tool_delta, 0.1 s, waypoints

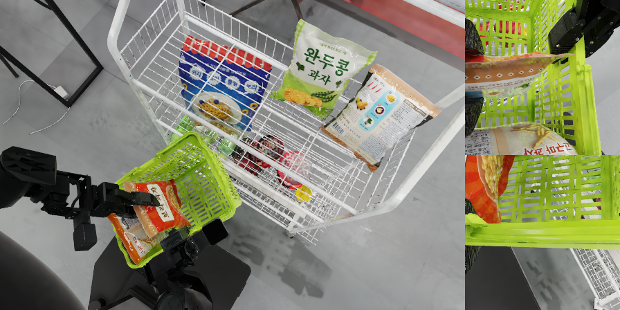R -123 881 21, 1 97 24, 52 20 -83, 7. L -227 856 93, 67 74 -5, -70 61 -38, 40. Camera 749, 0 96 28, 100 0 0

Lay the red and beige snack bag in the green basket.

R500500500500500500493 L503501501500501500494
